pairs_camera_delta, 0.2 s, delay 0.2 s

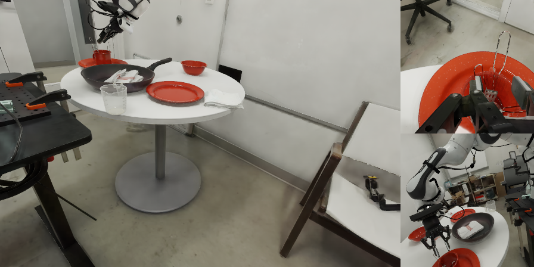R -531 -499 1076, -81 44 38, 13 -50 86, 42. Camera 336, 11 -85 -52

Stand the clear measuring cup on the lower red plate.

position x=+40 y=-39 z=-58 rotation rx=-3.5 ry=+2.9 rz=-1.0 grip=+1
